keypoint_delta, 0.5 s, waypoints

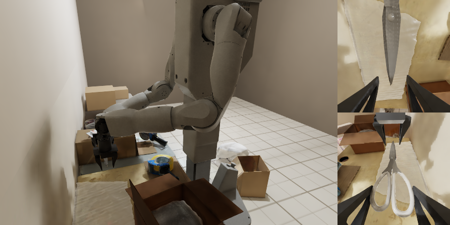R -352 561 968, 31 37 -87, -94 0 -33, 71. L -284 556 798, 1 100 -3, 93 0 38, 49. Base. Camera 745, 0 34 94, 100 0 0

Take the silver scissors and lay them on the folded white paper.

R505487562445503477519503513 L519480476496500526487500523 B500500500
